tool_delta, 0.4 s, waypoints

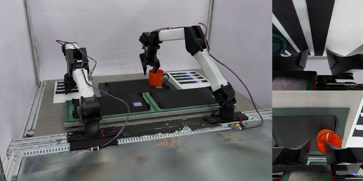R 80 471 1456, -13 86 50, 97 0 24, 51. L -395 548 1368, -1 100 -1, 24 -1 -97, 68. Camera 565, 0 38 93, 100 0 0

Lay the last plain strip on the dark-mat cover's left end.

R497500504500499499501 L500499504500500499501
